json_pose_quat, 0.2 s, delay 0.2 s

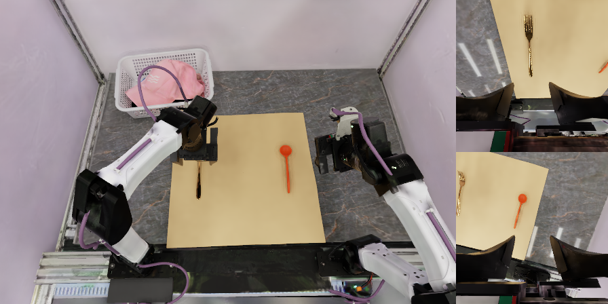R 251 -234 211, 67 19 -72, 28 -96 1, 81. L 278 148 146, 29 1 -96, -1 -100 -1, 81. Camera -140 38 963, 48 2 -88, -1 -100 -2
{"right": {"position": [0.251, -0.234, 0.211], "rotation": [0.050, -0.918, -0.131, -0.372], "gripper": 0.081}, "left": {"position": [0.278, 0.148, 0.146], "rotation": [0.005, -0.989, 0.004, -0.148], "gripper": 0.081}}

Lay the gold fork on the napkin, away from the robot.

{"right": {"gripper": 0.082}, "left": {"position": [0.283, 0.147, 0.152], "rotation": [0.003, -0.986, -0.001, -0.166], "gripper": 0.082}}
